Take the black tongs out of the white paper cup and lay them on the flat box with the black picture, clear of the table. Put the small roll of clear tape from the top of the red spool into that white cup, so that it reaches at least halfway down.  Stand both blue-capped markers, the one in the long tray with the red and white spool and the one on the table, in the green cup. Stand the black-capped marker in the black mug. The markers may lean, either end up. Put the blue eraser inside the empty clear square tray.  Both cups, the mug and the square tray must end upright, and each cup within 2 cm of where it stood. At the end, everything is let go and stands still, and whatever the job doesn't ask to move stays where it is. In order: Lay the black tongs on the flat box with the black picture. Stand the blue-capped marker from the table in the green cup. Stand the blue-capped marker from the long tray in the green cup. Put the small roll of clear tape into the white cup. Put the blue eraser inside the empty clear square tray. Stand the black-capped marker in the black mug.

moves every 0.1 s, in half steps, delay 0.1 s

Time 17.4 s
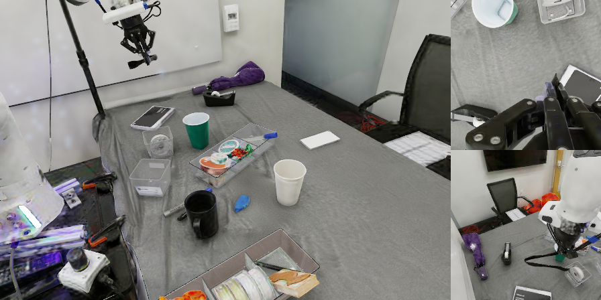C534 R418586517519598497402519496007e377478412

R446676572517514518493
R463686554512510512493
R480690543509506507493
R487692540507504505493
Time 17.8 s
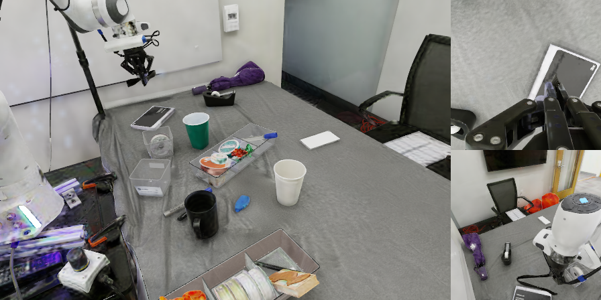C534 R412613522513599501401513502007e385485422

R491678536507502503493
R495664535505502503493
R499630533
R505602534
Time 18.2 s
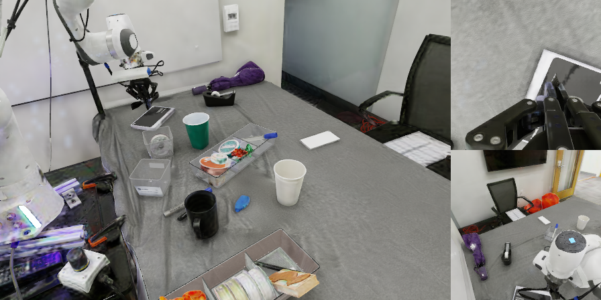C534 R410634522510599502401510503007e391493431

R509560535
R511532535
R511514533
R510508531503498495493
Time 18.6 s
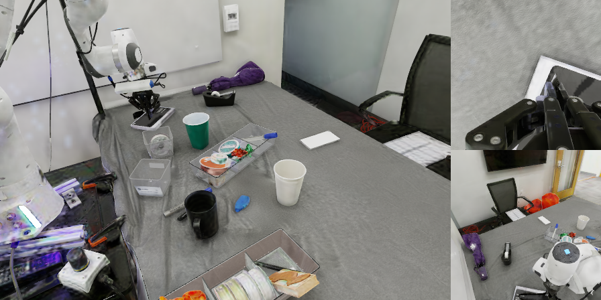C534 R410640523509600502401509504007e393497436

R510508529
R507510523
R504512516
R503510508
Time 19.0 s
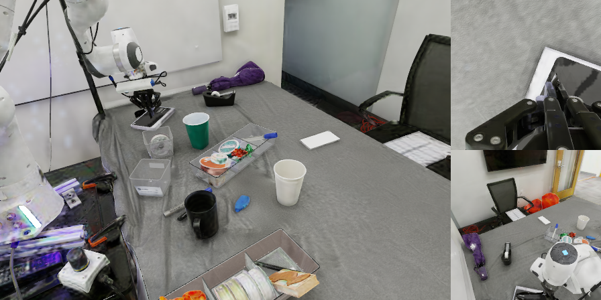C534 R411641526511599503401511503007e393498437

R502506502
hold
R500496498
R500494498
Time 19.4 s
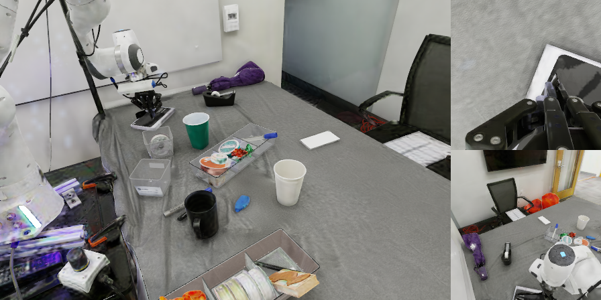C534 R411642527511599504401511503007e393499438

R500494498
R497496496
R497496496
R497496496
R497496496
R497496496
R497496496
R497496496
R497496496
R497496496
R497496496
R499498494
R499498494
R499500494
hold
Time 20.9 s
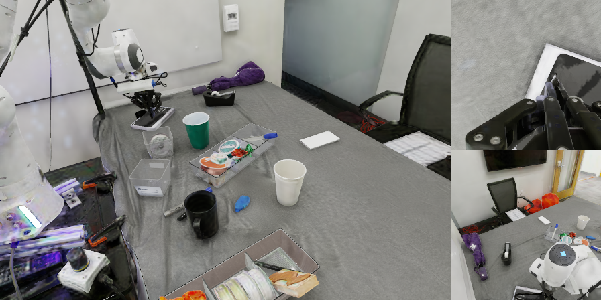C534 R411641527511599504401511503007e393499438

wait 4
R502510502
R502522502
R503530504
R505538505
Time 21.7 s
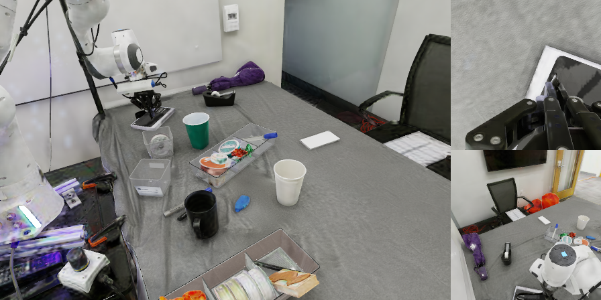C534 R411642526511599503401511503007e393499438

R505542507
R505542509
R506534511
R506528513
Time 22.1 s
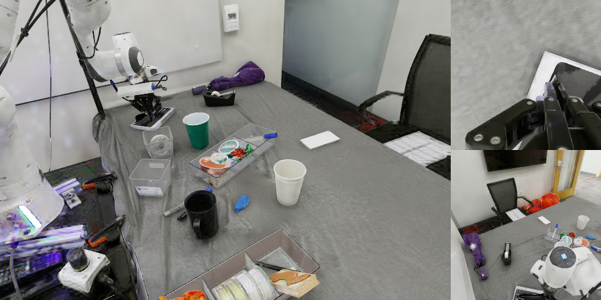C534 R411645525511599503401511503007e394500439

R506520515
R506518517
R504514516502500498523
R504510512502500498523
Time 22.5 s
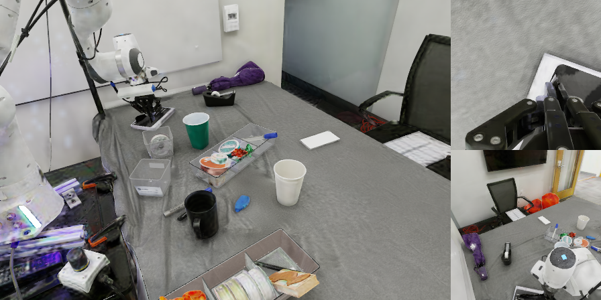C534 R411646525511599503401511503012e394501439

R504510512502500498522
R504510512502500500513
R504510512
R503510510
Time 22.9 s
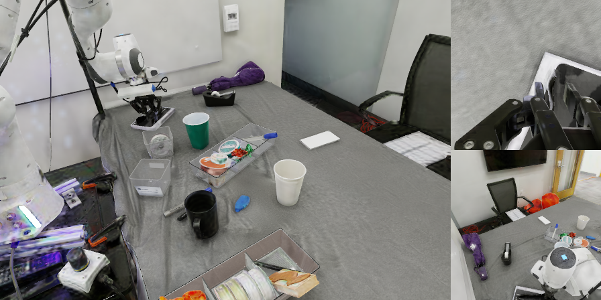C534 R411646525511599503401511504029e394501439

R501510510
R501510510
R501510510
R501508508
R501506508
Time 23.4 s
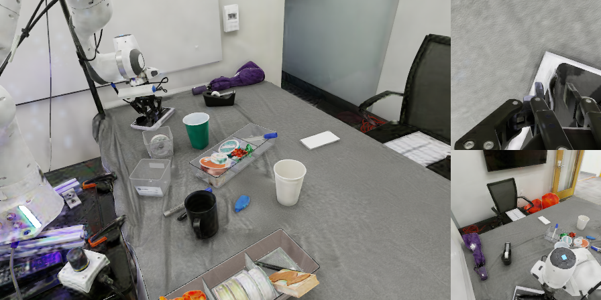C534 R411647525511599504401511504029e394501440

R501504506
hold
hold
hold
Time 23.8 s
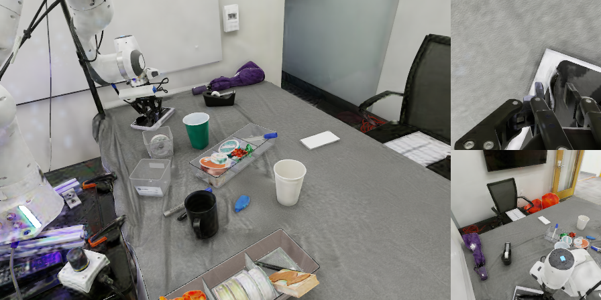C534 R411647526511599504401511504029e394502440

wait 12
R499478496
R497458496
R499420490498502500500
R499386482496506503500
R508360458493514505500
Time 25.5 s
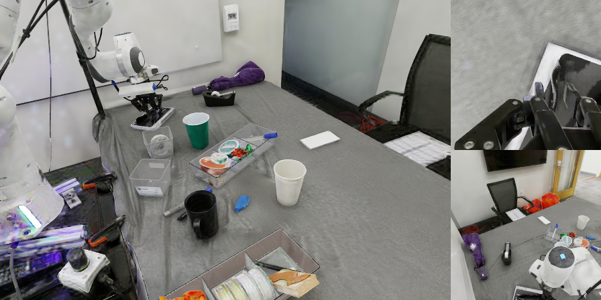C534 R412641528512599505401511506029e393499437

R517348437491520507500
R536364400489526510500
R551386374490530512500
R567418343490534512510
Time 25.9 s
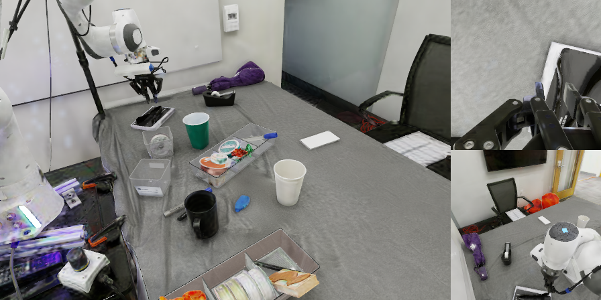C534 R420620518508600499403508521030e389488425

R576442324490536512510
R581460313488536512508
R580470309490534514500
R580478311490534514500
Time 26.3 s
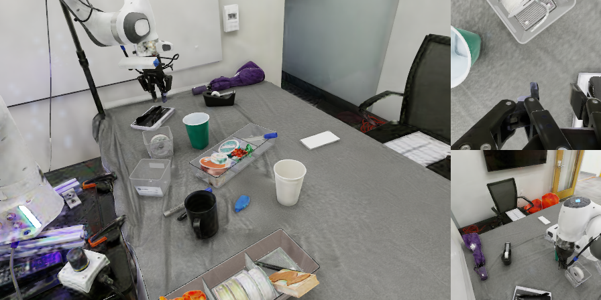C534 R433615497503600494408505538040e387482414

R581484315491532511500
R579490319491532511500
R578496321491532511500
R576504326492532513500
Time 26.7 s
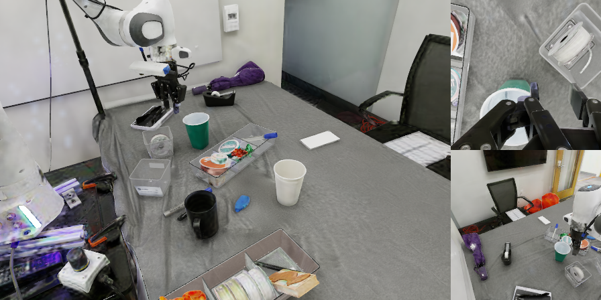C534 R450614467496599489418503557040e387479405

R577512328494532513500
R575526334494530513500
R574538338494530513500
R573558346496528513500
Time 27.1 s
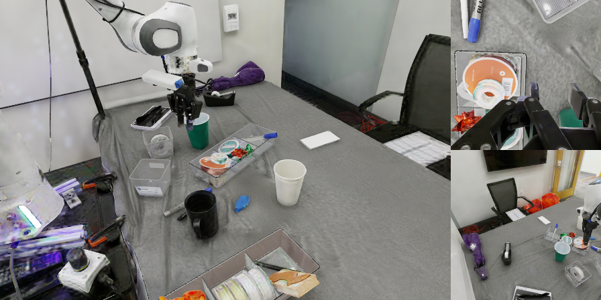C534 R464617441490599486429502571040e392479400

R574576352496528515500
R571590373496522513500
R571600391497520510500
R560592423499512506500
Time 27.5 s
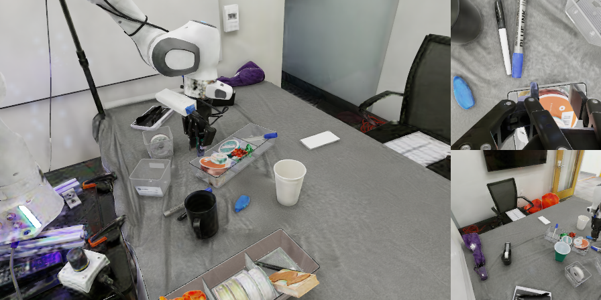C534 R473628419483597486440501580040e401483399

R551580446499508504500
R535552475
R523530493
R516514502
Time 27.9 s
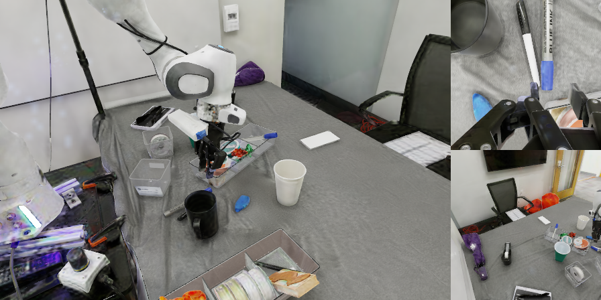C534 R477636414481597485443501582040e408487399

R512506502
R510504501
R508506501
R506506501
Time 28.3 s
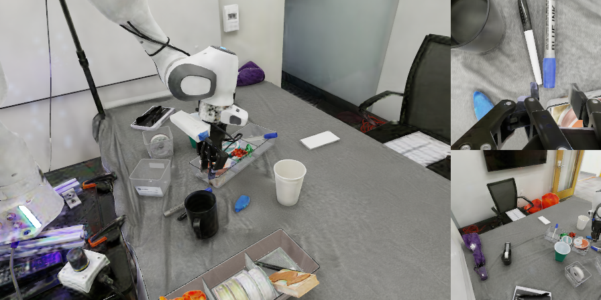C534 R477636414481597486443501582040e409488399

R504506499
R504506499
hold
hold
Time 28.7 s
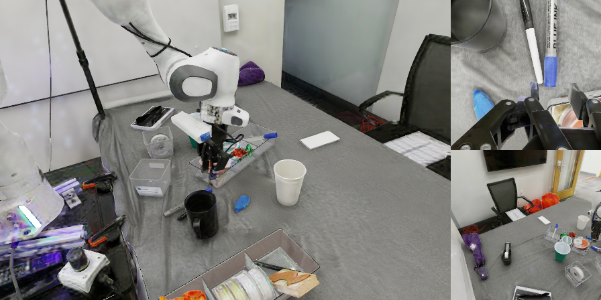C534 R478637414481597486442500581040e410489399

hold
hold
hold
R489482493500510500500
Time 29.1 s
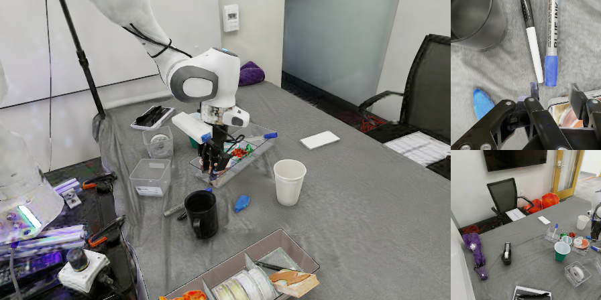C534 R478637414481597486442500581040e410488399

R480464487498518500500
R465440479498538498500
R445416471496556499500
R429408468496574499500
R418408465495586497500
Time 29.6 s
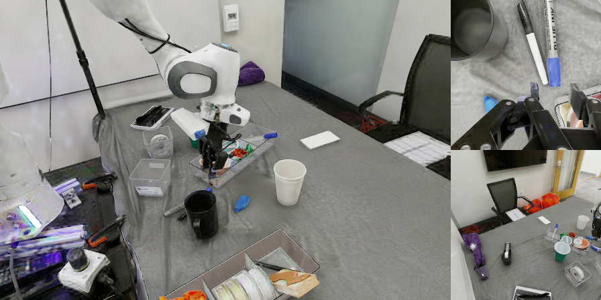C534 R477631411480597488459503591040e406485397

R417422469495594497500
R417438473495598497500
R422454477496598499500
R426466480496600499500
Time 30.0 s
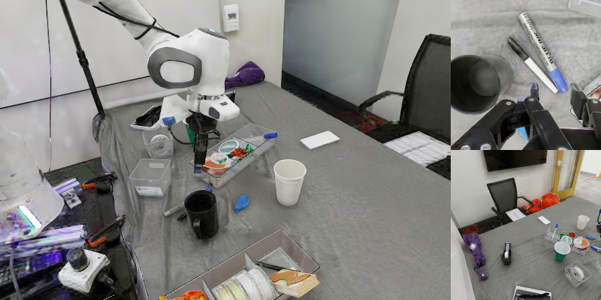C534 R469622406480598494509508599040e395479392

R433478483496600499500
R439484486497600496500
R446492489497600494500
R448496489497600494500
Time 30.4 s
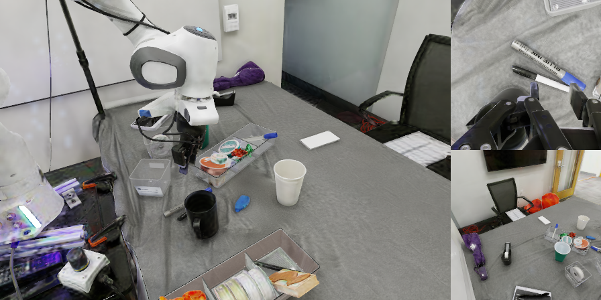C534 R464621403480598500553511584040e389477390

R450502491497600494500
R450504491497600492500
R452508491497600492500
R452510491497600492500
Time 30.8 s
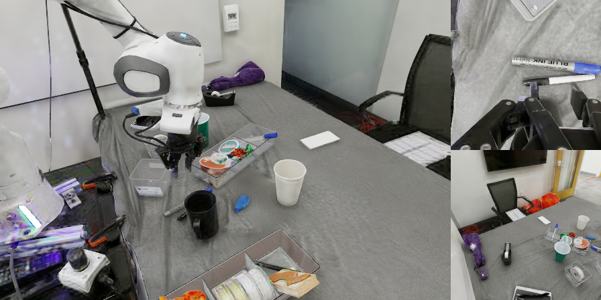C534 R460623400485599504586511550040e386476388

R452512491497602494500
R454514490497602494500
R456518490497602494500
R456520490497600494500
